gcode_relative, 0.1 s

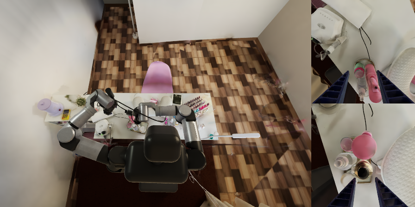R 309 167 200, 11 35 -93, 96 -27 1, 38. L 355 358 278, 9 15 -98, 87 -50 1, 55. Camera 26 -4 1234, 38 2 -92, 2 -100 -1

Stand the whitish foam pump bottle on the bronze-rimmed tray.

T1 G91 G1 X-1.0 Y-11.3 Z5.4 A0.4 B0.1 C-1.8 S38.6
T2 G91 G1 X0.0 Y0.0 Z0.0 A0.0 B0.0 C0.0 S55.9
